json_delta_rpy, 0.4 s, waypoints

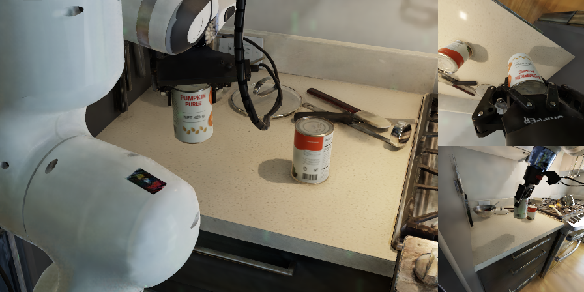R 537 113 175, 32 15 -94, -44 90 -1, 76. Camera -367 -284 698, 79 30 -53, 35 -94 0

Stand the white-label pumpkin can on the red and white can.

{"arm": {"position": {"x": 57.3, "y": -147.7, "z": 52.2}, "rotation": {"roll": 0.2, "pitch": 0.4, "yaw": 1.5}, "grip": 0.41}}
